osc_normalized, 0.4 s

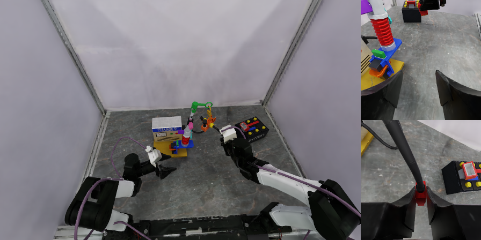R 354 -183 152, 93 13 -34, 24 -92 30, 18. L 265 103 131, 34 -94 -4, -94 -34 2, 66. Camera -123 67 893, 65 -2 -76, -5 -100 -2

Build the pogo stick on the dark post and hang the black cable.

[-0.094, 0.212, -0.081, 0.181, 0.032, -0.016, 1.00, 0.000, 0.000, 0.000, 0.000, 0.000, 0.000, -0.53]
